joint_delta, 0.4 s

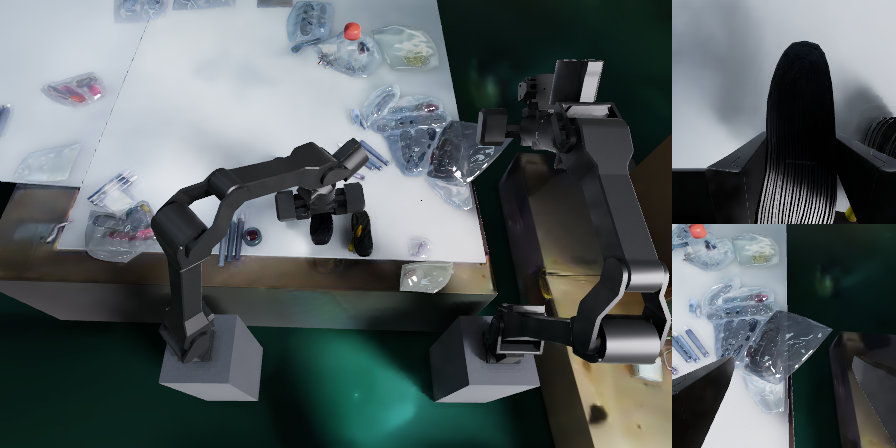R joints -1 71 74 -45 -1 -1, 354 -314 281, 75 0 -66, 0 -100 0, 86. L joints -46 110 79 -52 -12 -54, 291 64 61, 24 6 -97, 16 -99 -2, 39. Camera -181 19 851, 49 1 -87, 1 -100 -1

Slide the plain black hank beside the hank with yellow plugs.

L455510486527501508461
